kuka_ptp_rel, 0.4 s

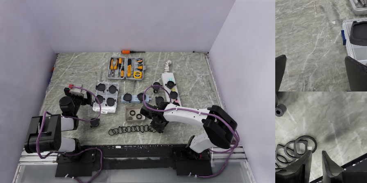R joints 56 84 47 -56 15 97, 130 -130 33, 19 -18 -97, -65 -76 1, 16. L joints 6 79 9 59 14 7, 344 301 89, 97 -14 -18, -16 -98 -7, 88. Camera -185 -1 953, 52 -2 -85, -2 -100 1

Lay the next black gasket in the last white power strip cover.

R: PTP_REL {A1 0.09, A2 0.25, A3 -1.25, A4 1.52, A5 0.00, A6 0.09}
R: GRIP(16.8)
